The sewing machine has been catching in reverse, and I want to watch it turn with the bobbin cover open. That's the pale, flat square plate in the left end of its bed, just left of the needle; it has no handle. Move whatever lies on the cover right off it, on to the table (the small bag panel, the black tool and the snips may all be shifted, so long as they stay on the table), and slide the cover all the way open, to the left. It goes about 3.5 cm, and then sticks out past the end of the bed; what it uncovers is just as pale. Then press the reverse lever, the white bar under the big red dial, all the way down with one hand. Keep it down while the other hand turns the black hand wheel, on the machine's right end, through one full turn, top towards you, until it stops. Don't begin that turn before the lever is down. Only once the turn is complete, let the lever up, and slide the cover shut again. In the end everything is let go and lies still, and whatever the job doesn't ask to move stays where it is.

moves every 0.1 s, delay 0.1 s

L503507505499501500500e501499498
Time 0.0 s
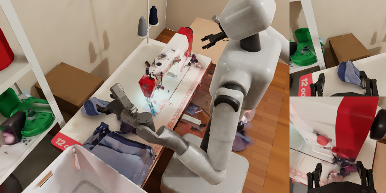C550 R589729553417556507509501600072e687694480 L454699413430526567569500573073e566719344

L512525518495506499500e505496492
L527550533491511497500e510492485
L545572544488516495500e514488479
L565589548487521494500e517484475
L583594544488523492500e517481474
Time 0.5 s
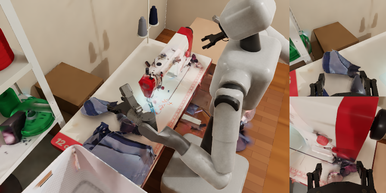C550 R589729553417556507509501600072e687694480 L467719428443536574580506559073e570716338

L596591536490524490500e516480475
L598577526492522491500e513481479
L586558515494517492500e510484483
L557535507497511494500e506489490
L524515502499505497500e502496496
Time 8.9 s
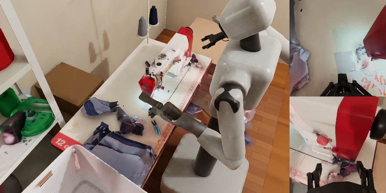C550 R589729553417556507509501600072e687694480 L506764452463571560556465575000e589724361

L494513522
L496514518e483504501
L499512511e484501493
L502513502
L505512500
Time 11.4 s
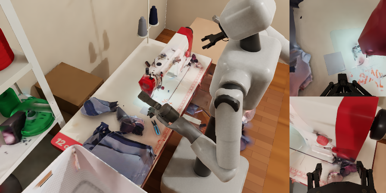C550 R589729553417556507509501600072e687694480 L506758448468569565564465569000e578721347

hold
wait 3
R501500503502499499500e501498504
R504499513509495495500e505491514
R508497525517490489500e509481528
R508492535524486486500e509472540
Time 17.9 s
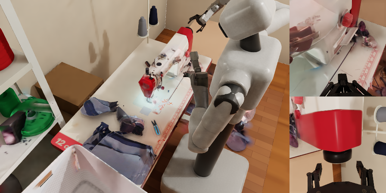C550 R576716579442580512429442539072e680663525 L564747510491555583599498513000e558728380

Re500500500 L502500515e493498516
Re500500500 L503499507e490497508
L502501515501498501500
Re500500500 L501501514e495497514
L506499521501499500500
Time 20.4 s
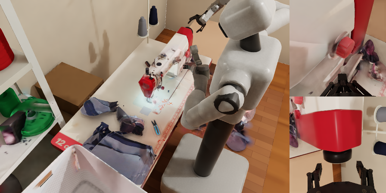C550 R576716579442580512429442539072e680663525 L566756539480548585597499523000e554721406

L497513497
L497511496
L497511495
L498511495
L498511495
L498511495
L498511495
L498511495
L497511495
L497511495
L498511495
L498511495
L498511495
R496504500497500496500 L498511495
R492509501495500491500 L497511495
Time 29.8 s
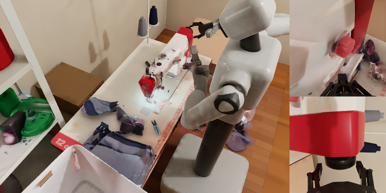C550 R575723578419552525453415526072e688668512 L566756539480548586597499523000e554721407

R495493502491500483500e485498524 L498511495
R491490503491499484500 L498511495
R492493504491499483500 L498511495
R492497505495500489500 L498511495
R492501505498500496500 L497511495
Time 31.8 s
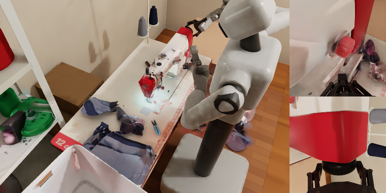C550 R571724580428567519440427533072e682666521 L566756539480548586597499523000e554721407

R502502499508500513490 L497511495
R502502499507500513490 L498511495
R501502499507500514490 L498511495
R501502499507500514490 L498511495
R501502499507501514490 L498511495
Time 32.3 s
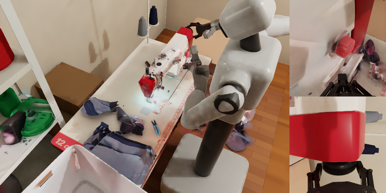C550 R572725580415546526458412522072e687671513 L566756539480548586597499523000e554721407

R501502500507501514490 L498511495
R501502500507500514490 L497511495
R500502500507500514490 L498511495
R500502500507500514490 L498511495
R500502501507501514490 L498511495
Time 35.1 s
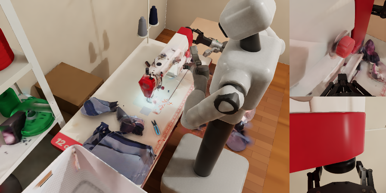C550 R574728579408475531522403488071e675698507 L566756539480548586597499523000e554721407

R506493495491499482500 L498511495
R503494496491499482500 L498511495
R501492497491499482500 L498511495
R500492498491499482500 L497511495
R499491498491499482500 L498511495
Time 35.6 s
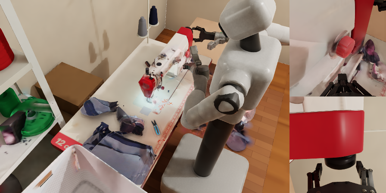C550 R576726578406511532491401506072e687682506 L566756539480548586597499523000e554721407

R499492498491500482500 L498511495
R498492499491499483500 L498511495
R497492499491499483500 L498511495
R497492501491499482500 L497511495
R496492500491499482500 L497511495
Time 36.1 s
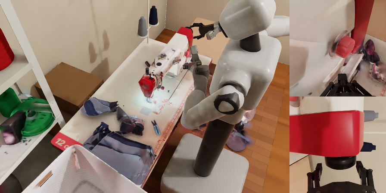C550 R575724578415546527459412523072e689669511 L566756539480548586597499523000e554721407

R495492502492500483500e489497519 L498511495
R495492502491499483500e486500522 L498511495
R492489503491499484500 L498511495
R491491505492500484500 L498511495
R492497504495500490500 L497511495
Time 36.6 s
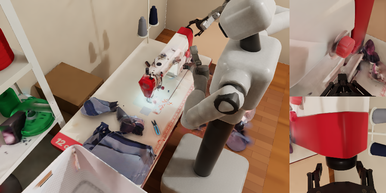C550 R574722579433573517436433536072e683665521 L566756539480548586597499523000e554721407

R492501505498499496500 L498511495
R496505503 L498511495
R497506501 L497511495
R498506501 L498511495
R498506501 L498511495
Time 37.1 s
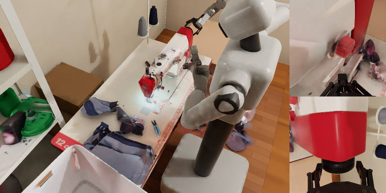C550 R571723580440579513429441538072e677662528 L566756539480548586597499523000e554721407

R499503500500500500492 L498511495
R499501499500500500492 L498511495
R500500499500500500485 L498511495
R500500499500500500492 L497511495
R499500499500500500492 L498511495
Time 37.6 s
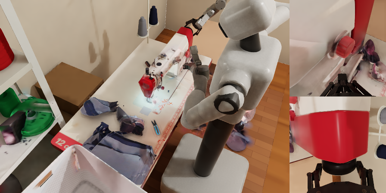C550 R571724581441580513429441539072e677662528 L566756539480548586597499523000e554721407

R500501499502500503492 L498511495
R500501499504500507490 L498511495
R501501499506500511490 L498511495
R501501499507500513490 L498511495
R501501499507500514490e514517477 L498511495
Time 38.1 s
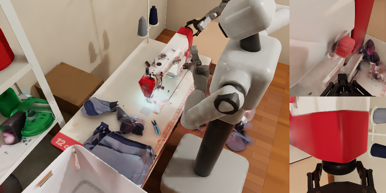C550 R571724581432571518436431535072e681664524 L566756539480548586597499523000e554721407

R501501498507500514490e512517478 L497511495
R501501499507500514490 L497511495
R501502499507500514490 L498511495
R501502499507501514490 L498511495
R501502499507501514490 L498511495
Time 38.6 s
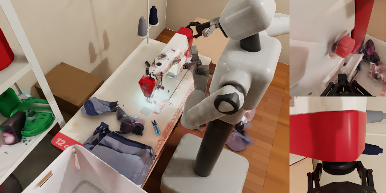C550 R572725580417549526456413524072e686671514 L566756539480548586597499523000e554721407

R501502499507500514490 L498511495
R501502499507500514490 L498511495
R500502499507500514490 L497511495
R500502500507500514490 L497511495
R500502500507500514490 L498511495
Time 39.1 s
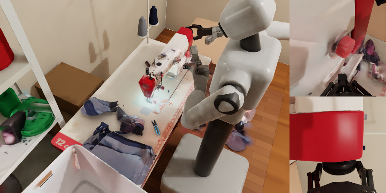C550 R572726580408523531479403511072e687679509 L566756539480548586597499523000e554721407

R499502500507500514490 L498511495
R499502500507500514490 L498511495
R499502500507500514490 L498511495
R499502501507500515490 L498511495
R499502501507501515490 L498511495
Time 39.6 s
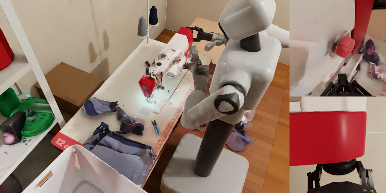C550 R572727580405495532504400496071e682689507 L566756539480548586597499523000e554721407

R498501501507501515490 L497511495
R498501501507500514490 L497511495
R498501501503500509490 L498511495
R498500501500500503490 L498511495
L498511495
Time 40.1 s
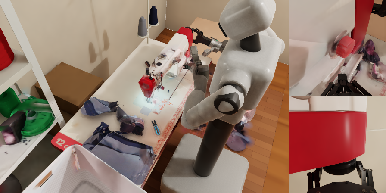C550 R572727580409473530524404486071e674700508 L566756539480548586597499523000e554721407

L498511495
L498511495
L497511495
L497511495
L498511495
L498511495
L498511495
L498511495
L498511495
L497511495
R503501498500500500514 L498511495
R507502496 L498511495
R509501495495500493500 L498511495
R509499495491500485500 L498511495
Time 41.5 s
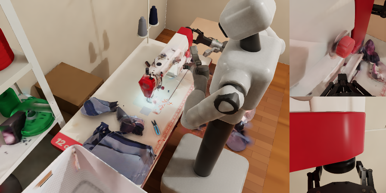C550 R573728579409473530524404486071e674700507 L566756539480548586597499523000e554721407

R507494495491499482500 L497511495
R504493496491499482500 L498511495
R501492497491499482500 L498511495
R500492498491500482500 L498511495
R499492499491500482500 L498511495
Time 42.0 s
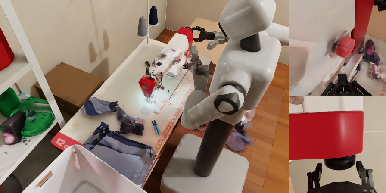C550 R576726578406511532491401506072e687682506 L566756539480548586597499523000e554721407

R499492499491499483500 L498511495
R498492499491499483500 L498511495
R498492500491499482500 L498511495
R497492500491499482500 L497511495
R496491501491499482500 L497511495
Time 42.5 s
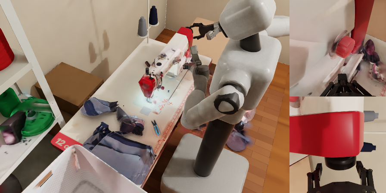C550 R575724578415546527459412523072e689669511 L566756539480548586597499523000e554721407

R495492502491499483500e489497520 L498511495
R495492503492499483500e485499523 L498511495
R493491505492500484500 L498511495
R492492505492500484500 L498511495
R492497505495500489500 L498511495
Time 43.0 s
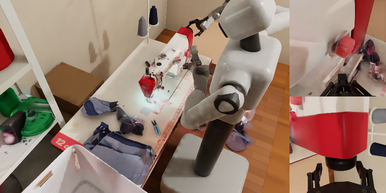C550 R574722579435575516434435537072e683665522 L566756539480548586597499523000e554721407

R492500505498500495500 L498511495
R496505503 L497511495
R497506501 L497511495
R498506501 L498511495
R498505501 L498511495
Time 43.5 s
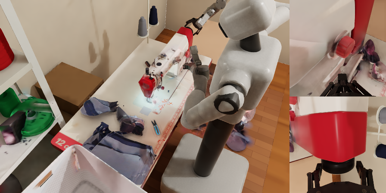C550 R571722580441580513429441539072e677662528 L566756539480548586597499523000e554721407

R499503500500500500492 L498511495
R500501500500500500492 L498511495
R500500500500500500485 L497511495
R500500500500500500492 L497511495
R500500500500500500492 L498511495
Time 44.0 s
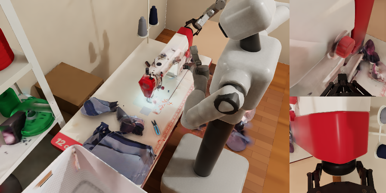C550 R571724581441580513429441539072e677662529 L566756539480548586597499523000e554721407

R500501500502500504492 L498511495
R500501500504500507490 L498511495
R501501500506500511490 L498511495
R501501499507500513490e515516478 L498511495
R501502499507500514490e514517477 L497511495
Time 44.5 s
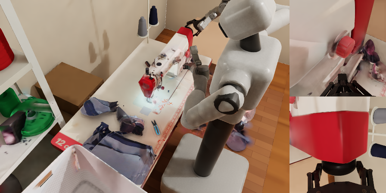C550 R571724580432571518436431535072e681664524 L566756539480548586597499523000e554721407

R501501499507500514490 L497511495
R501502499508500514490 L498511495
R501502499508500514490 L498511495
R501502499507500513490 L498511495
R501502500507500513490 L498511495
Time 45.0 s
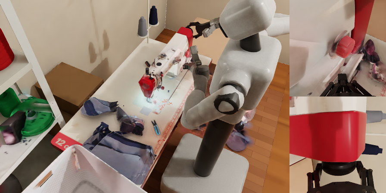C550 R572725580418551525454414525072e686670514 L566756539480548586597499523000e554721407

R501502500507500514490 L498511495
R501502500507501514490 L498511495
R500502500507501514490 L497511495
R500502500507500514490 L498511495
R500502500507500514490 L498511495
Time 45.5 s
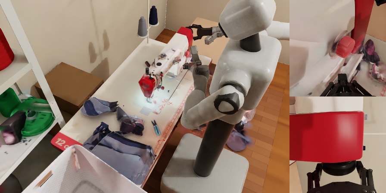C550 R572726580408526531477403512072e687678509 L566756539480548586597499523000e554721407

R500502501507500514490 L497511495
R499502501507500514490 L498511495
R499502501507501514490 L498511495
R499502501507501515490 L498511495
R499502501507500515490 L498511495
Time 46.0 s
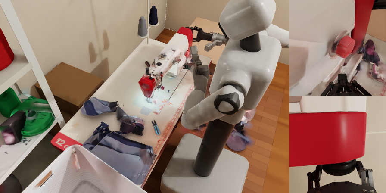C550 R572727580405495532504400497071e682689507 L566756539480548586597499523000e554721407

R499501502507500515490 L497511495
R499501502507500514490 L497511495
R499501502504501509490 L498511495
R499500502500501503490 L498511495
L498511495
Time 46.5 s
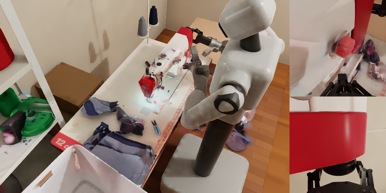C550 R572727580408473530524404486071e673700508 L566756539480548586597499523000e554721407

L498511495
L497511495
L498511495
L498511495
L498511495
L498511495
L497511495
L498511495
L498511495
L498511495
R503501499500500500514 L498511495
R507502497 L498511495
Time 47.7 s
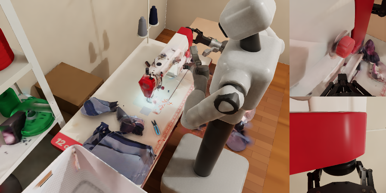C550 R572727580409473530524404486071e674699507 L566756539480548586597499523000e554721407

R510501495495500493500 L497511495
R510499495491500485500 L497511495
R507494495491499482500 L498511495
R503494496491500482500 L498511495
R501493497491500482500 L498511495
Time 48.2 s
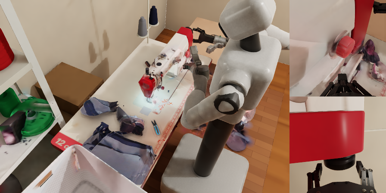C550 R575727579406496533504400498072e683688506 L566756539480548586597499523000e554721407

R500492497491499482500 L498511495
R500492499491499482500 L497511495
R499492499491499483500 L498511495
R498492500491499483500 L498511495
R498492500491499482500 L498511495
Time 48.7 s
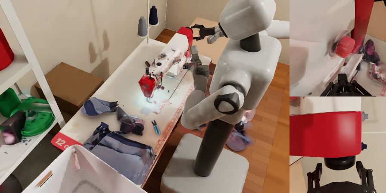C550 R576725578410532530472405517072e689673508 L566756539480548586597499523000e554721407

R497491501491499482500 L498511495
R496492501491499482500 L498511495
R495492502492499483500e489497519 L498511495
R495492502492500483500e486500522 L498511495
R493490504491500484500 L497511495
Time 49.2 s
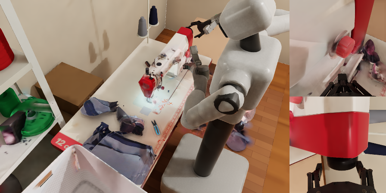C550 R575723578427565520442425532072e686666517 L566756539480548586597499523000e554721407

R492492504491499484500 L498511495
R492497506495500489500 L498511495
R492500505499500495500 L497511495
R497502502 L497511495
R498504501 L498511495
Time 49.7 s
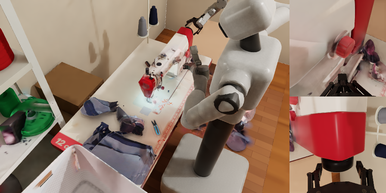C550 R572721580441579514429441538072e678662528 L566756539480548586597499523000e554721407

R498506501 L498511495
R499504500 L498511495
R499504500 L498511495
R499504501 L497511495
R499503501499500500492 L498511495
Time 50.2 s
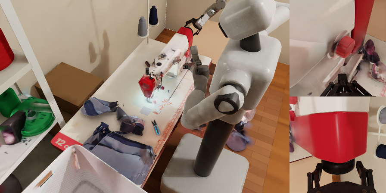C550 R571723580441580513429441539072e677662529 L566756539480548586597499523000e554721407

R500501500499500500492 L498511495
R500500500500500500485e500505499 L498511495
R500501500500500500492 L498511495
R499500500500500501492 L498511495
R500501500502500504492 L497511495
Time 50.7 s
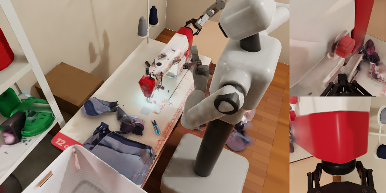C550 R571724581441580513429441539072e677663528 L566756539480548586597499523000e554721407

R500501500504500507490 L497511495
R501501499506500511490 L498511495
R501501499507500513490 L498511495
R501502499507500514490 L498511495
R501502499507500514490 L498511495
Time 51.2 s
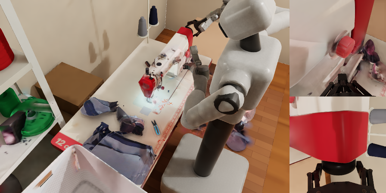C550 R571724580428567519440427533072e682666521 L566756539480548586597499523000e554721407

R501502499508501514490 L498511495
R501502499508501513490 L498511495
R501502499507500513490 L498511495
R501502499507500514490 L498511495
R501502500507500514490 L497511495
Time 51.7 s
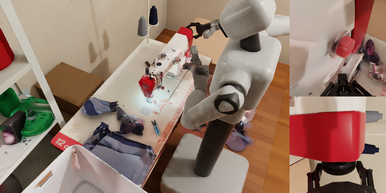C550 R572725580416547527458412522072e687671513 L566756539480548586597499523000e554721407

R500502500507500514490 L497511495
R500502500507500514490 L498511495
R500502500507501514490 L498511495
R499502500507501514490 L498511495
R499502501507500515490 L498511495
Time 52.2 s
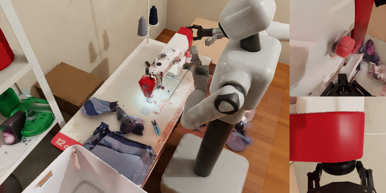C550 R572726580407520531481402509071e687679508 L566756539480548586597499523000e554721407

R499501501503500509490 L498511495
L498511495
L498511495
L498511495
L497511495
L498511495
L498511495
L497511495
L498511495
L498511495
L498511495
L498511495
L498511495
R499500501501500503505 L498511495
R499500501502500505500 L497511495
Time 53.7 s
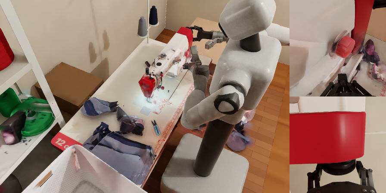C550 R572726580405507532494400503071e685684507 L566756539480548586597499523000e554721407

R499501501503501507500 L498511495
R498501501503501507500 L498511495
R498501501503500506500 L498511495
R498500501503500506500 L498511495
R497500501503500506500 L498511495
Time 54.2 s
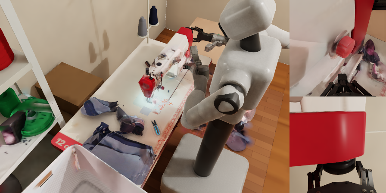C550 R573727580405494532505400497070e682690507 L566756539480548586597499523000e554721407

R497500501503500506500 L497511495
R497500501502500504500 L498511495
R500500500500500500500 L498511495
R500500500500500500500 L498511495
R500495499 L498511495
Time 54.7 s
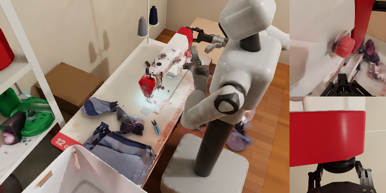C550 R574727579406490532509401494067e681692507 L566756539480548586597499523000e554721407

R499495500 L498511495
R499496500 L498511495
R498496500500500501514 L497511495
R498496500500500501506 L497511495
R498497500 L498511495
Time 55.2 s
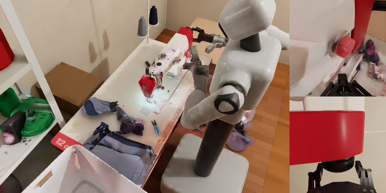C550 R574727579406490532508401494068e681691507 L566756539480548586597499523000e554721407

R498498500 L498511495
R499498500 L498511495
L498511495
L498511495
L497511495
L498511495
L498511495
L498511495
L498511495
L497511495
L498511495
L498511495
L498511495
L498511495
L497511495
L497511495
L498511495
L498511495
R501501499 L498511495
R502502498 L498511495
R503502497 L498511495
R504503497 L498511495
R505505497 L497511495
R505506497 L498511495
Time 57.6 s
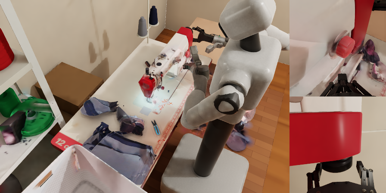C550 R574726579406489532510401494073e682691506 L566756539480548586597499523000e554721407

R505507497 L498511495
R504507498 L498511495
R504507499 L498511495
R504507500 L498511495
R503508500 L498511495
R503508500 L497511495
R503508500 L498511495
R502506500 L498511495
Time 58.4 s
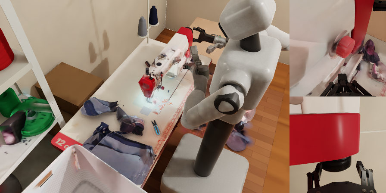C550 R575726578406488531511401493073e682691505 L566756539480548586597499523000e554721407

R502505500 L498511495
R501503500 L498511495
L498511495
L498511495
L498511495
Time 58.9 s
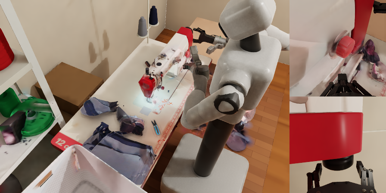C550 R576727578406489532510401494073e682691505 L566756539480548586597499523000e554721407

L497511495
R498500501498500498500 L498511495
R497499501497500496500 L498511495
R496495502498500496500 L498511495
R496495503498500495500 L498511495
R496495503497500495500 L497511495
R498495502 L498511495
